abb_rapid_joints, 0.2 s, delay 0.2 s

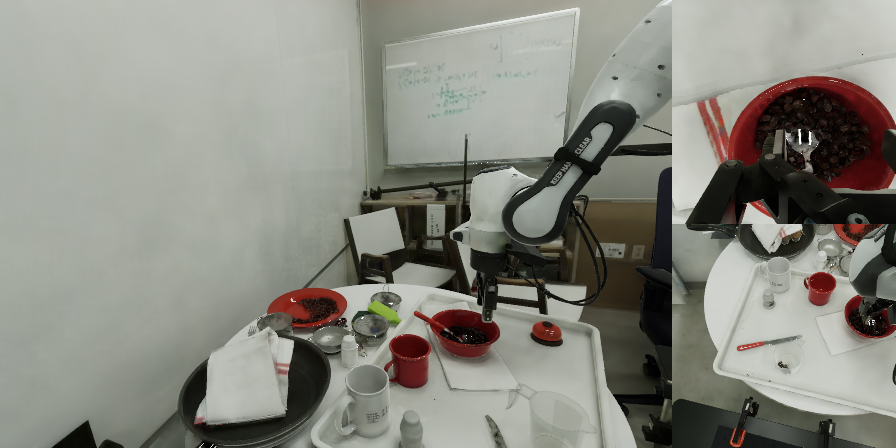R joints -50 30 26 -126 -28 152 -19, 514 -203 115, 2 -2 -100, -32 95 -3, 68. Camera 392 564 534, 56 -79 -25, -83 -56 -7
MoveAbsJ [-50.0,30.2,26.4,-125.8,-28.4,151.7,-19.3], vmax, fine, tool0;
g_MoveTo 67.9;

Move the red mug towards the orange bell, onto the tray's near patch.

MoveAbsJ [-45.4,33.1,28.9,-118.4,-27.0,144.9,-21.5], vmax, fine, tool0;
g_MoveTo 55.8;
